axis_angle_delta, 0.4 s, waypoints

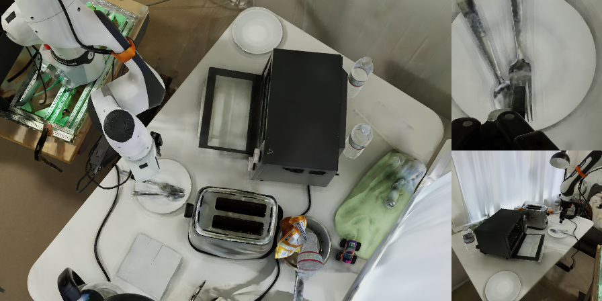R 380 -239 146, 5 6 -100, -2 100 6, 60. Camera 719 -508 1449, -12 28 -95, 92 38 0

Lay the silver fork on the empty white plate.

position: -1.3 -3.0 -1.0; rotation: -0.62 0.56 0.56 5.0; gripper: 6.0
